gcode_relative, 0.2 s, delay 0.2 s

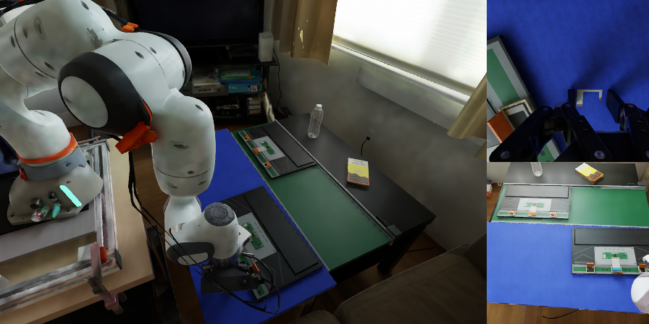R 335 -281 33, 0 -1 -100, -94 34 0, 42. Camera 236 -642 856, 30 69 -66, 92 -40 0

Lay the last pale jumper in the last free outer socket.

G91 G1 X0.0 Y0.0 Z0.0 A0.3 B-0.1 C0.1 S37.4
